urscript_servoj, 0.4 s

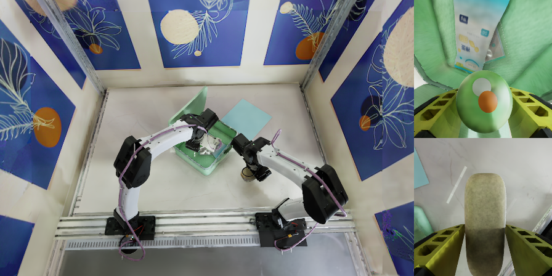R joints 36 80 51 -62 20 96, 208 -232 79, 17 -28 -94, -87 -49 -1, 62. L joints -45 116 95 -55 -16 72, 350 31 91, 35 5 -94, -86 41 -30, 55. Camera -154 -23 971, 50 1 -86, -3 -100 -2
servoj([0.6218, 1.3884, 0.8829, -1.0760, 0.3460, 1.6781]) # right
rq_move(84) # right
servoj([-0.7777, 2.0283, 1.6524, -0.9578, -0.2878, 1.2613]) # left
rq_move(105) # left

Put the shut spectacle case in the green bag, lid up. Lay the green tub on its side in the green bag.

rq_move(197) # right
servoj([-0.7800, 2.0729, 1.5799, -0.8668, -0.2110, 1.2692]) # left
rq_move(69) # left
